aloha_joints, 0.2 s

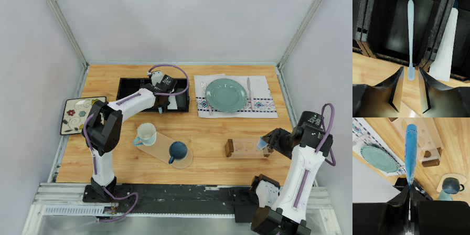R joints -28 49 60 -83 -11 96, 166 -316 215, 36 2 -93, -80 52 -30, 0. L joints -33 111 83 -31 -30 -41, 412 110 94, 63 18 -76, 27 -96 0, 27. Camera -172 10 947, 51 2 -86, 2 -100 -1
[-0.585, 1.934, 1.442, -0.545, -0.522, -0.715, 0.32, -0.483, 0.851, 1.051, -1.441, -0.196, 1.672, 0.00]

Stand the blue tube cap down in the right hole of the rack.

[-0.585, 1.934, 1.442, -0.545, -0.522, -0.715, 0.31, -0.470, 0.891, 1.081, -1.440, -0.181, 1.690, 0.00]
